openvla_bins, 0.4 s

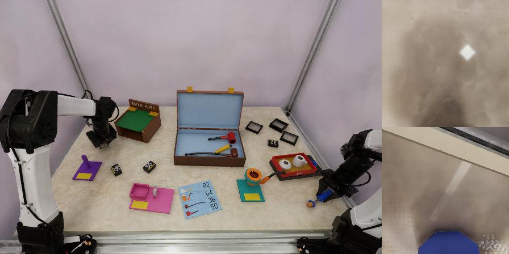R 473 251 672, -30 81 51, 43 59 -69, 21. L -394 75 843, -29 57 77, 69 -43 58, 44. Camera 638, 1 -76 -65

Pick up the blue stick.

128 128 128 128 127 128 0 148 127 92 133 135 134 0
